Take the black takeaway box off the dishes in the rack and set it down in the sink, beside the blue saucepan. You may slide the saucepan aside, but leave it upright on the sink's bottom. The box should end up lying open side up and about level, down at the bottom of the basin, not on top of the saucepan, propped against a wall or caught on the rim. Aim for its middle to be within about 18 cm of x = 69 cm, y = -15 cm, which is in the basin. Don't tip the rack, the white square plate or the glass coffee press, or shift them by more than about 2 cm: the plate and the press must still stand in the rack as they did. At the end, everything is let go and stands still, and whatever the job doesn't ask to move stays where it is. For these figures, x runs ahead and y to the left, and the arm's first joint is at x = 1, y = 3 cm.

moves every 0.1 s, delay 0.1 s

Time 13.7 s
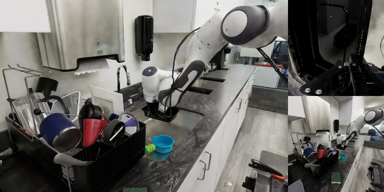C520 R514622490510587548451546426008e581500394

R492538506502500502491
R492535505503499503491
R492531505503499503491
R493530504502499502491
R494528503
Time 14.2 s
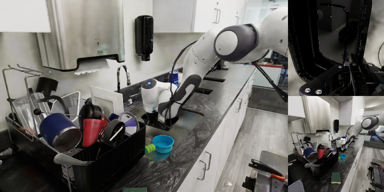C520 R514635491510587548451546426008e578512395

R494524503
R494520503
R494517503502500502491
R494515502502500502491
R494515502
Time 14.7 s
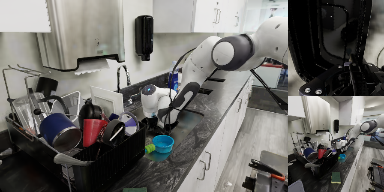C520 R513642491510587548451547426008e577518396

R495515501
R495515501
R496513500
R495510500
R496508499
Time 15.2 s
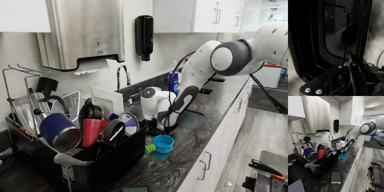C520 R513646492510587549451547427008e577522396

R496508499
R497507498
R497507498
R497507497
R498507497
